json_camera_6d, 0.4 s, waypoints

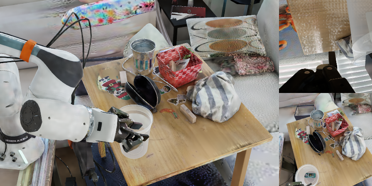R 4 109 970, 68 18 71, -41 -71 57, 39. Camera 867, -1 -75 -66
{"arm": {"position": [0.004, 0.109, 0.970], "rotation": [-0.607, 0.679, 0.412, -0.409, -0.712, 0.571], "gripper": 0.039}}

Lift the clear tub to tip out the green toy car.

{"arm": {"position": [0.006, 0.106, 0.980], "rotation": [-0.599, 0.674, 0.431, -0.413, -0.722, 0.555], "gripper": 0.040}}
